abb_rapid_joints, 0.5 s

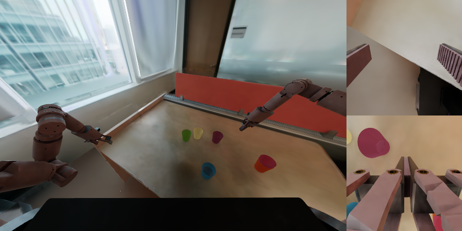R joints -15 19 27 -84 93 83 29, 526 -468 200, 22 13 -97, -2 -99 -14, 0. L joints -112 -74 101 -141 -31 136 -51, 439 436 161, 29 -2 -96, 1 -100 2, 81. Torso joints 54. Base. Camera 56 2 675, 80 0 -61, 0 -100 0
T_ROB_R: MoveAbsJ [-15.3,19.5,27.1,-84.0,92.8,83.0,28.8], vmax, fine, tool0;
T_ROB_R: g_MoveTo 0.0;
T_ROB_L: MoveAbsJ [-112.0,-74.3,100.6,-141.1,-31.2,135.6,-50.5], vmax, fine, tool0;
T_ROB_L: g_MoveTo 81.4;
Set_torso [54.1];
Set_base [0.0,0.0,0.0];

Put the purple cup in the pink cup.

T_ROB_R: MoveAbsJ [-20.0,35.1,27.1,-74.6,84.5,77.7,32.0], vmax, fine, tool0;
Set_base [0.0,0.0,0.3];
